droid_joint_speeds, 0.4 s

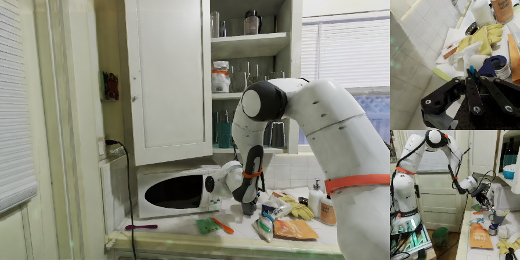R joints 3 28 -13 -122 -84 121 5, 533 -297 130, 4 -92 -40, -79 21 -57, 7. Camera -74 448 563, 85 -52 -9, -53 -85 -2

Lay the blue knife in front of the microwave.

[0.00, -0.02, 0.00, -0.02, 0.00, 0.00, -0.02, 1.00]
